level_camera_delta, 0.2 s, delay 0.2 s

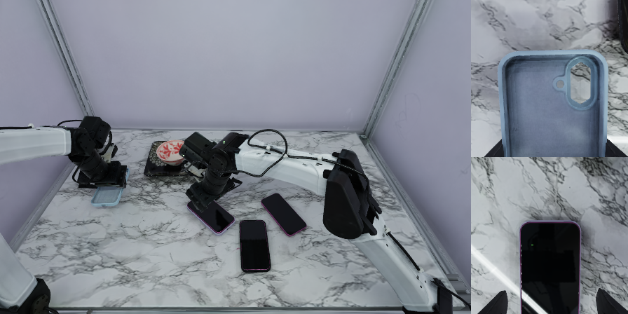R -73 572 492, -25 92 29, 70 -4 71, 72. L -368 580 549, -2 94 33, 100 0 5, 75. Camera 645, 1 65 76, 100 -1 0

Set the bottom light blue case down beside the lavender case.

R509513494498499498456 L500500500500500500490
